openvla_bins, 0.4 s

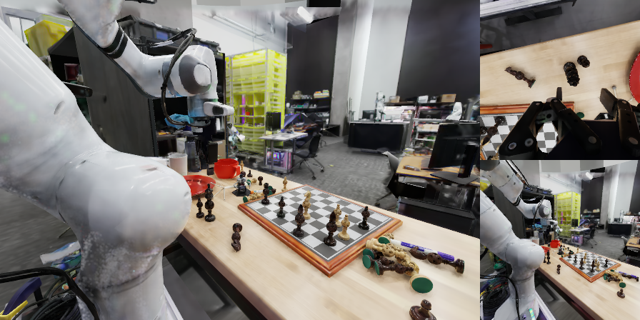R -105 31 635, 1 97 25, -47 -22 85, 58. Camera 361, -1 -97 -25

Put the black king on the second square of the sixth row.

129 159 134 128 128 128 176
